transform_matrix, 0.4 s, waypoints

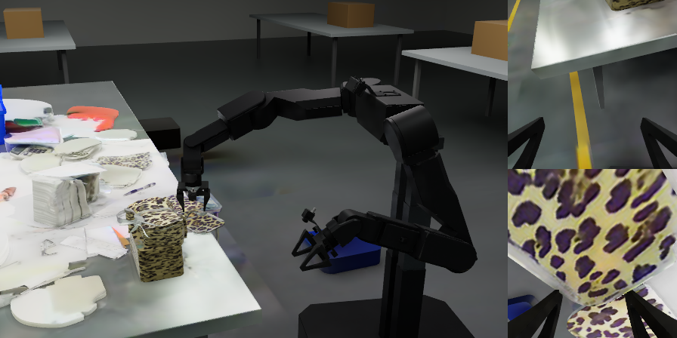R 693 -180 20, 0 0 -100, 100 -7 0, 65. L 427 266 52, 82 7 -56, 0 -99 -12, 99. Base. Camera 745 1580 803, -14 -93 -34, -99 14 0
right matrix: 0.071 0.997 0.004 0.693 0.997 -0.071 -0.003 -0.180 -0.002 0.005 -1.000 0.020; gripper: 0.065
left matrix: 0.569 0.002 0.822 0.427 -0.100 -0.992 0.071 0.266 0.816 -0.123 -0.565 0.052; gripper: 0.099
base: 0.000 0.000 0.000

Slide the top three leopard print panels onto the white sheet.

left matrix: 0.569 0.001 0.822 0.427 -0.100 -0.992 0.071 0.266 0.816 -0.123 -0.565 0.052
base: -0.002 0.012 0.001
